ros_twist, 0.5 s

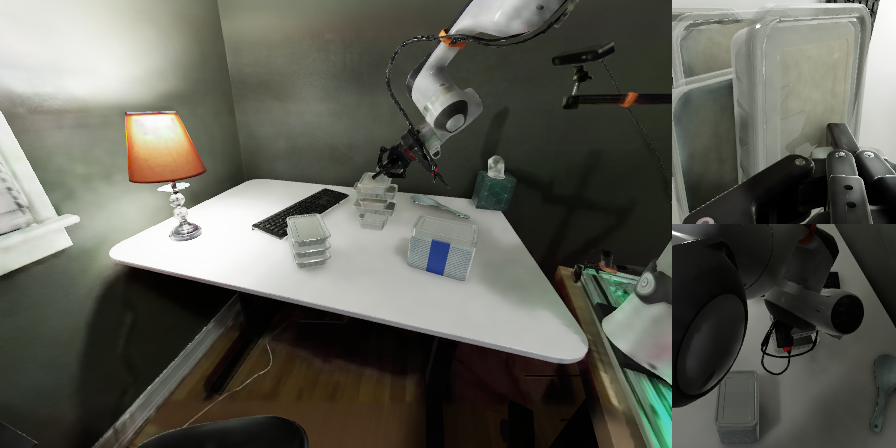R 613 -287 173, 72 18 -67, 65 16 74, 0. Camera 323 506 414, 43 -78 -45, -87 -48 0

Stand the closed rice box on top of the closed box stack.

twist: {linear: {x: -0.097, y: -0.025, z: 0.038}, angular: {x: 0.11, y: -0.44, z: -0.01}}
gripper: {position: 0.015}
